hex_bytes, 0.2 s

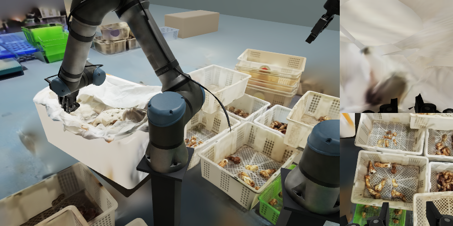R 564 227 946, -27 93 23, 64 0 77, 50. L -519 598 986, -37 92 -7, -80 -28 53, 23. Camera 979, 0 52 86, 100 0 0

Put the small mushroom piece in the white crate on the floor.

8008008008008008006F87FB80A73C800800800BEE
